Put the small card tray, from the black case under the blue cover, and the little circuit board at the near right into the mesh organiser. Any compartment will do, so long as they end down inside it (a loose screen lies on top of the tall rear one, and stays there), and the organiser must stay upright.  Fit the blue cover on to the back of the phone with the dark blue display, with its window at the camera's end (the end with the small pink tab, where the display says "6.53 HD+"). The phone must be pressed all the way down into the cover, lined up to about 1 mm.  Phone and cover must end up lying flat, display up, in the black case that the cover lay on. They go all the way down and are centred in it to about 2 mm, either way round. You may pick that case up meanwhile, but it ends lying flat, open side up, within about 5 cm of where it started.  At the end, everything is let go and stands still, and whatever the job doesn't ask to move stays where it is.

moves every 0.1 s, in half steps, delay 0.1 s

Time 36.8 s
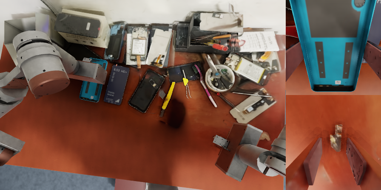C582 R564661222500600500545500589030e631623193 L446647280500600499598500480076e384595235

R500504500
R500506500
R500506500
R500504500
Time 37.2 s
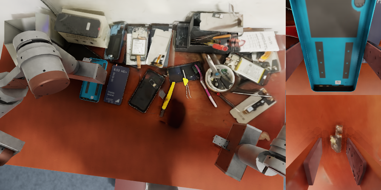C582 R564662222500600500545500589030e631623193 L446647280500600499598500480076e384595235

R500504500
R500506500
R500506500
R500504500
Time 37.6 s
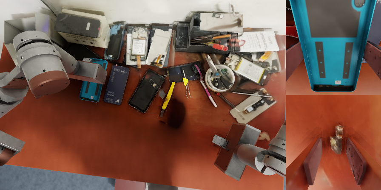C582 R564663222500600500545500589030e631623192 L446647280500600499598500480076e384595235

R500504500
R500504500
hold
R500502500
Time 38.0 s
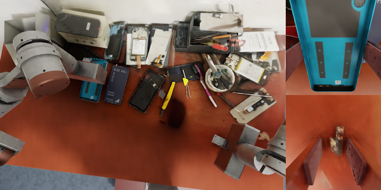C582 R564664222500600500545500589030e631623192 L446647280500600499598500480076e384595235

R500504500
hold
R500502500
R500504500
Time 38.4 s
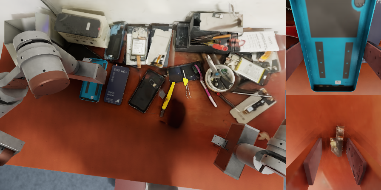C582 R564665222500600500545500589030e631624192 L446647280500600499598500480076e384595235

R500504500
hold
R500504500
hold
hold
hold
hold
R500498500
R500496500
hold
R500500500
R501504498
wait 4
R500500500500500500495
R500500500500500500495
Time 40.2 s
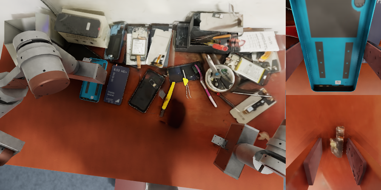C582 R564665222499600500545500589029e631624191 L446647280500600499598500480076e384595235

R500500500500500500491
R500500500500500500491
R498500499500500500491
R498500499500500500491
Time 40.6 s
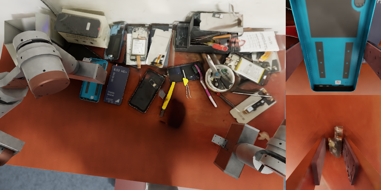C582 R565665222500600500545500589020e631624191 L446647280500600499598500480076e384595235

R500500500500500500492
R500500500500500500493
R500500500500500500493
R501500498500500500495
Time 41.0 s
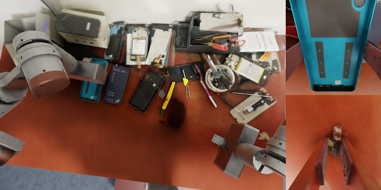C582 R565665222500600500545500589015e631624191 L446647280500600499598500480076e384595235

R500500500500500500495
R498502499500500500506
R500500500
hold
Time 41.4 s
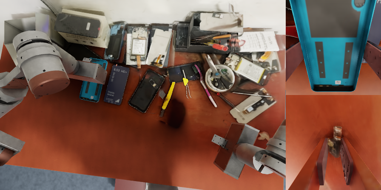C582 R565665222500600501545500589015e631624191 L446647280500600499598500480076e384595235

hold
R501498498
R500494500
R500494500
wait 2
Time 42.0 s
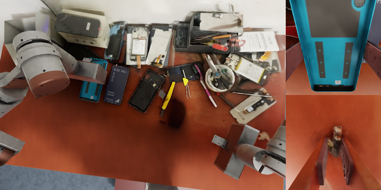C582 R565665222500600500545500589015e631624191 L446647280500600499598500480076e384595235

hold
R500498500
R500496500
R500496500
hold
R500498500
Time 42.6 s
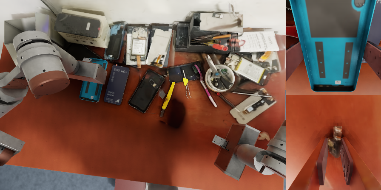C582 R565665222500600500545500589015e631624192 L446647280500600499598500480076e384595235

R500496500
hold
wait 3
R500492500
R500484500
